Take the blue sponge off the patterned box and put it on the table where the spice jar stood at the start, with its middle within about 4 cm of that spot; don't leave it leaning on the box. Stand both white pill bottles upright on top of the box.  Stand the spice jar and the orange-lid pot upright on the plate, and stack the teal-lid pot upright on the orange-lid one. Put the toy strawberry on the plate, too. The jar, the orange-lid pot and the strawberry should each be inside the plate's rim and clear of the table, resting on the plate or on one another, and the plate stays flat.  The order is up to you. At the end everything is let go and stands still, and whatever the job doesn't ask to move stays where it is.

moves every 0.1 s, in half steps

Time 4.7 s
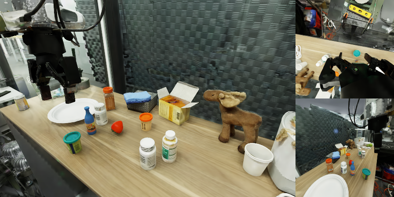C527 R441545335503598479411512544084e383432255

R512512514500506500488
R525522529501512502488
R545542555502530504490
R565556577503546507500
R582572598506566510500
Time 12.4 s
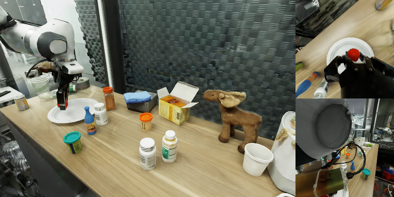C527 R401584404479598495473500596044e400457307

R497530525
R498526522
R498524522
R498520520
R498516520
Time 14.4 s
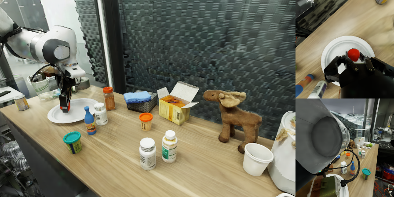C527 R401589407479598494475500597044e401461310

R500494496
R498496496
R498498496
hold
R498502496
R498502496
hold
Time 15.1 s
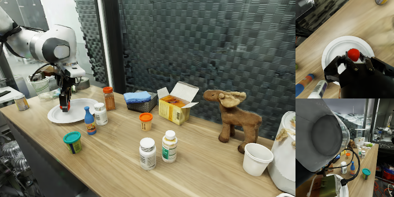C527 R401589407479598494474500597044e401461310

hold
hold
hold
hold
hold
R501502502502500499518
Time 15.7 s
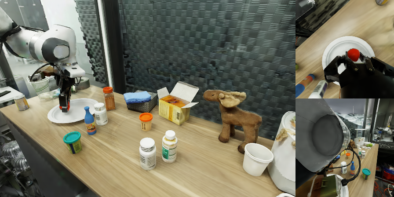C527 R401589406479598494474501597044e401461310

R501506502502500499518
R501504502502500499518
R502502504502500499513
R502478504501500497505
R502456506
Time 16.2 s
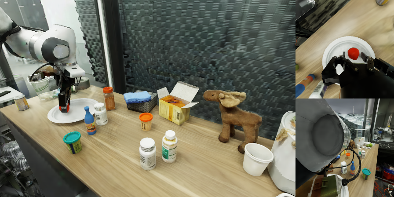C527 R401588406480598494474500597062e401460309

R522424506501504493500
R541402505501508491500
R578396505501512487500
R607402507500514485500
R630418511499514483510
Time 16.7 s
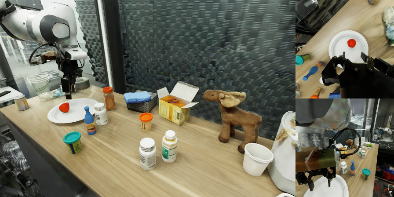C527 R412571408486599498479500598063e400454304

R642432514499516483510
R648446518500516485508
R650454522500516485500
R643462525499514487500
R633472529500512489500
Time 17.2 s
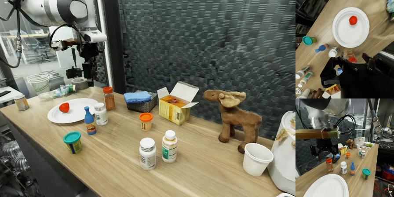C527 R440559408497600500488499599072e403453301

R601500529499508492500
R574524528498506494500
R540534524
R521530524
R511520521
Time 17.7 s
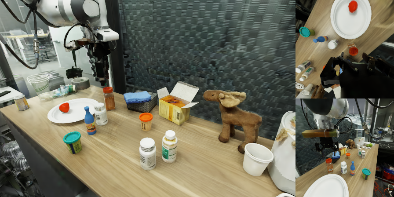C527 R450559410500600500492500600072e406456304

R508512520
R507510517
R507510517
R506510515
R505508511
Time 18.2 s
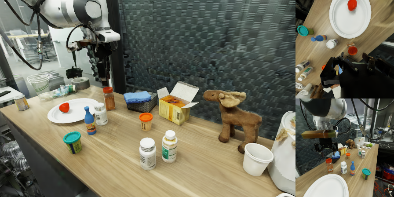C527 R451560411500600500491500600072e407458305

R501506508
hold
hold
R498496496
R498496496
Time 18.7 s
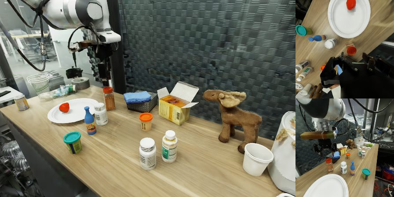C527 R451561413500600499492501600072e407460306

R500496496
R500498494
R500498494
R498498494
R498498494
R498498494
R498498494
R498498494
R498498494
R498498496
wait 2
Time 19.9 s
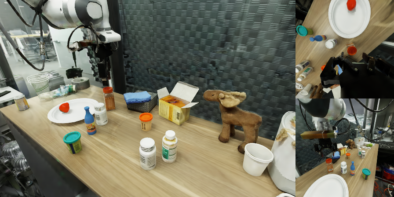C527 R451561412500600499492501600072e407459306

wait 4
R499524503
R497546503
R497564503
R499576509
R504560514
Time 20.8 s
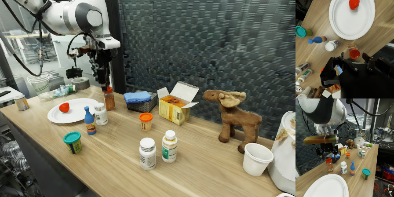C527 R450568410499600498491502600072e408460307

R504542516
R505522517
R507510517
R507506517506500498460
R507506517504500498460
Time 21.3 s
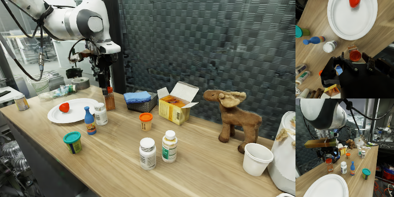C527 R450570410499600498491502600065e408461308

R505508513504500498460
R504508509502500499460
R503508507502500499460
R502506506500500500460
R502480504500500500460
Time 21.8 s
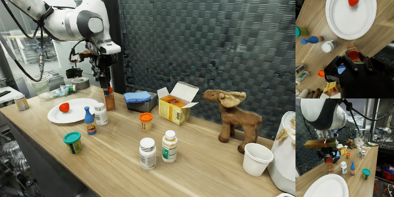C527 R450571411500600500491500600043e408461308

R502456504500500500460
R493414503
R483376501
R432376494
R385388489
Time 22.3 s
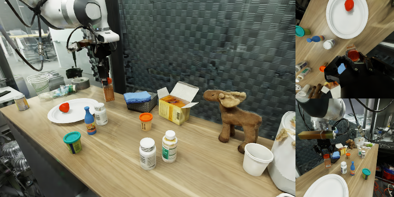C527 R448559415500600502491498600043e406459306

R349438487
R332484481
R352528473494500500490
R380550472
R426556474
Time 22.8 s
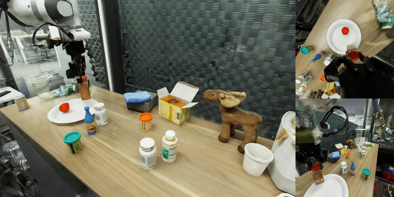C527 R421560416499600500490500600043e398455305

R461554475
R485540480
R496530486
R500520489
R501514491
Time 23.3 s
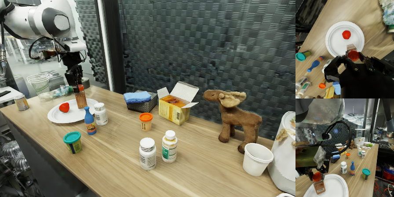C527 R417569414499600500491500600043e397455306

R501508491
R501506493
R501500493
R501496493
R501496493
R501496493
R501496493
R501496493
R501496493
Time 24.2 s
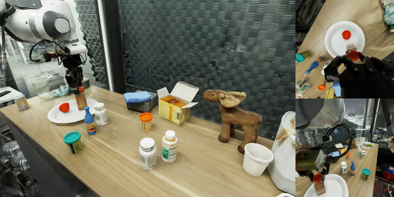C527 R417570414499600500491500600043e397456306

R501496493
R501496493
R500496494
R498496494
R498496496
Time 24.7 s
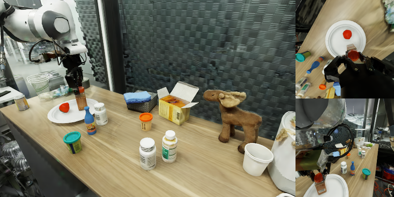C527 R418570413500600500491500600043e397455306

R497496499
R498496501
R499496503
R499498503
hold
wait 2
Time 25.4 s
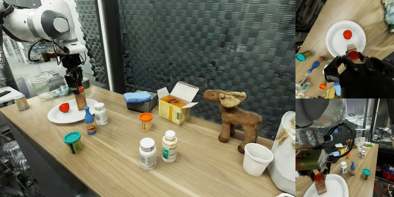C527 R417570413500600500491500600043e397455306

R499502503500500500519
R499504503500500500519
R501502502500500500519
R501502502500500500513
R503480501500500500505
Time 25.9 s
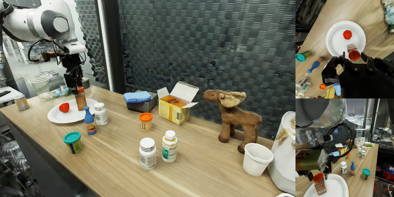C527 R417570413500600500491500600062e397455305

R503458501
R531434496
R559420491
R601434482
R632456478495498504500
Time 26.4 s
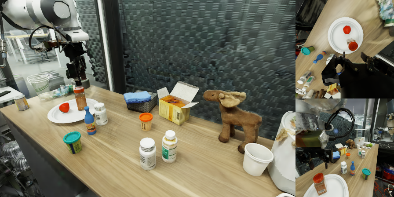C527 R426559412502600502493499600062e398452302

R650484476495496504522
R656502479496494506522
R654516484497494508519
R650524490497494508511
R647530495498494510500
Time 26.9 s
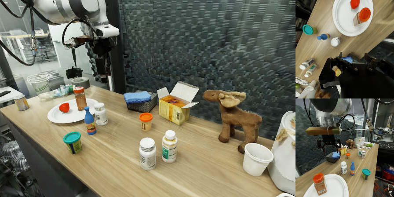C527 R453556406504600501493500600083e405454301

R646534498498494510500
R637536501498494510500
R630540505499494509500
R597546509499494509500
R566552512499494509500
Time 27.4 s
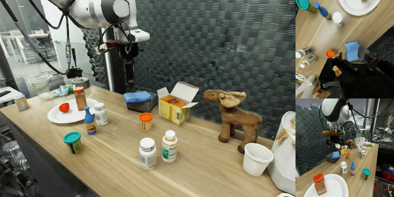C527 R481561403504600500493500600083e416463304

R532544515499494509500
R511532517499494509500
R502518514499494509500
R498510512499494509500
R498508510499494509500
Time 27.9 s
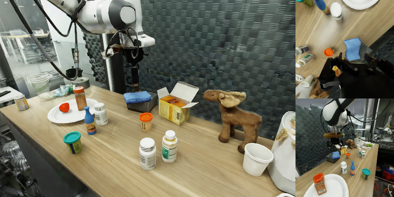C527 R484564404503600499493501600083e419467306

R497510508501494508500
R499510509500496506500
R502510506
R503506503
hold
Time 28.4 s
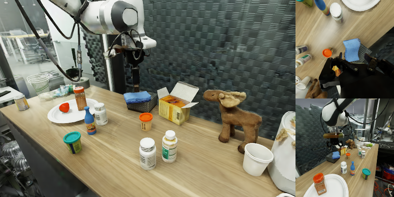C527 R484566405500600499490501600083e420469308

hold
R499496498
R497496499
R497498497
R497498497
R497498497
R498498496
R498498496
R498498496
R498498496
R498498496
R498498496
R498498496
R498498496
R498498496
R498500496
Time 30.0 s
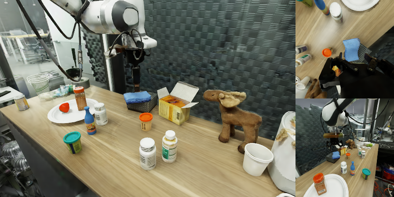C527 R484566405500600500490500600083e420469308

R498500496
hold
hold
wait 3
R502526504
R502552506
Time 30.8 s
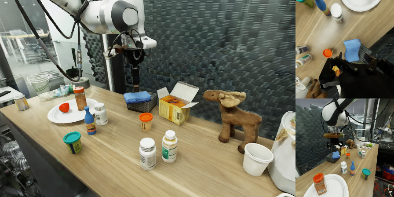C527 R483566404499600499490501600083e420469308

R502572506
R506584510
R510568513
R511546515
R511524515
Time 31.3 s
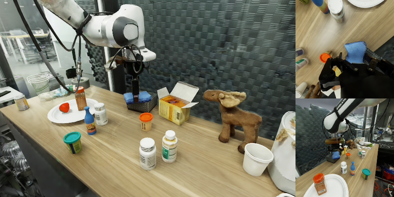C527 R482577403498600498490502599083e421472309

R511510517
R511506515505500496460
R511506515505500496460
R510508513503500497460
R506508508502500499460
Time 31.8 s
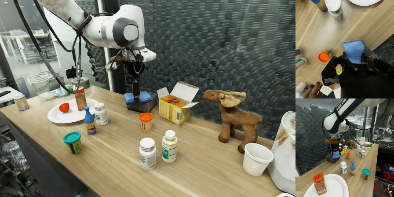C527 R483576404499600499490500600063e421472309

R504508505500500500460
R504508505500500500460
R504484505500500500460
R503460503500500500460
R488428507
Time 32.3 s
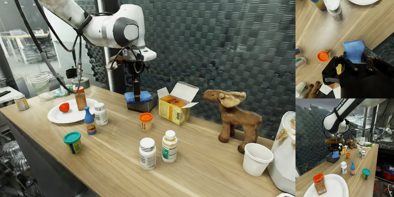C527 R484575406500600501490499600059e421472309

R469400509
R424390514
R387390519
R358402522494500500490
R344416520494500500490
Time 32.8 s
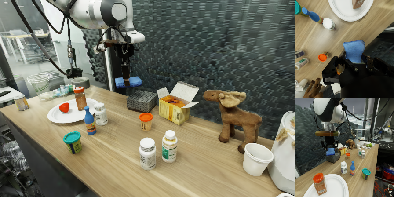C527 R470560414500600503490497599059e415467309

R366478506492500501490
R395534492492500501490
R441590477491500499490
R474622474
R493626479
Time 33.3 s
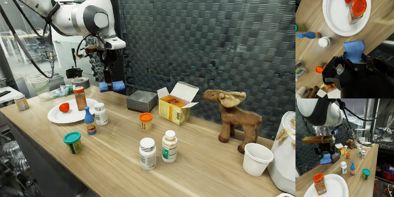C527 R454570416499600500490500600058e410466311

R499620483
R503594486
R504570490
R504542490
R503524492
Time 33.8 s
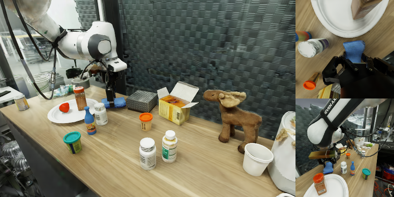C527 R454588415499600500490500600058e412473315

R503512492
R503508492
R503506492
R505506491
R505502491
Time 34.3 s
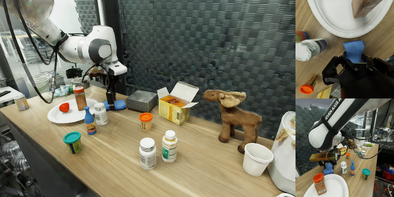C527 R454591415499600500490500600058e412474315

R505498491
R505494491
R505494491
R503494492
R501494493
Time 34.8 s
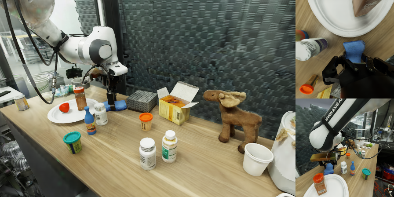C527 R454592415499600500490500600058e412474316

R498494494
R498494494
R496494495
R496494495
R496494495
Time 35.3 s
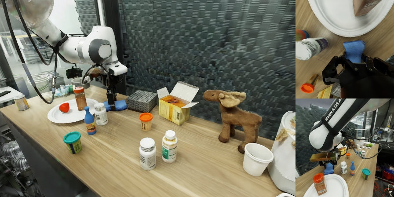C527 R455592415500600500490500600058e412474316

R496496495
R498498496
hold
hold
hold
hold
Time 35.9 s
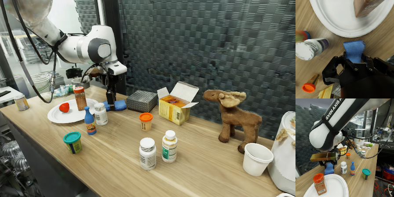C527 R454591414500600499490501600058e412473315

R501502502501500502518
R501506502501500502518
R501504502501500502518
R501502502501500502513
R501480502501498502500
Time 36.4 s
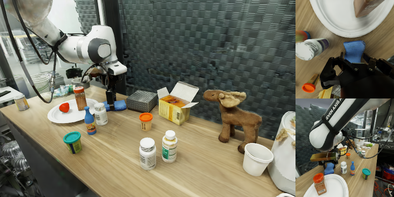C527 R454591414500600499490501600076e411473315

R501458502501494502500
R499418498501482502500
R496386491499472503500
R489366463499458503500
R481360439497450503500
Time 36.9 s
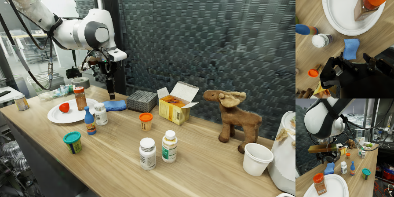C527 R455575414501600501479500598076e410466310

R471388395497444503500
R466418360497442503500
R461456345497446503500
R461482343499450503500
R465510380501462502500
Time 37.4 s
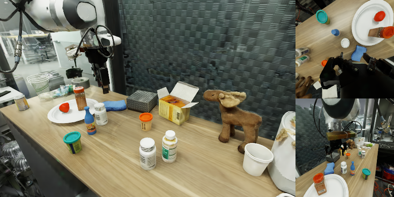C527 R451563393500600498451501587076e406449294

R473528414503472501500
R481526454503482501500
R490518482504488500500
R497506499504490500500
R500498506504492500500
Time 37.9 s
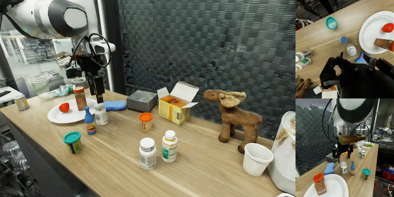C527 R447567383500600498445502584076e403445289

R503496507504492500500
R504496509504494500500
R503496507
R502498504
hold
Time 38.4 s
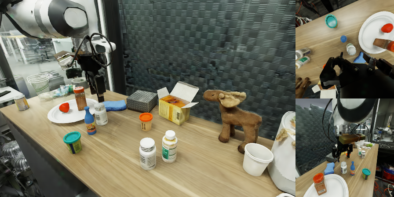C527 R448566384500600500443500582076e404445288

hold
hold
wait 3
R501526502
R503552503
R503576503
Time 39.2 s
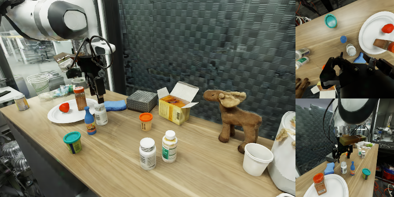C527 R447568384500600500443499582076e404445289

R506592504
R507592506
R509584505
R509558507
R509534507
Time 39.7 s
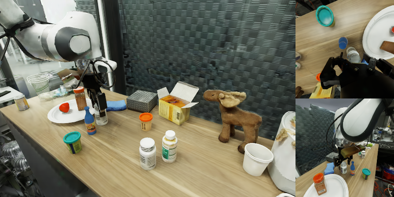C527 R447581384499600501442499582076e408449294

R509516507
R511508506
R511506506498502496460
R509506507497502499460
R506506508497502499460
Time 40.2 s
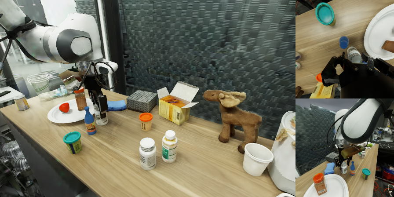C527 R448582384500600500442499582060e408450294

R501506508497502499460
R500504504497502499460
R496502502498500501460
R497482499498500501460
R499460498498500501460
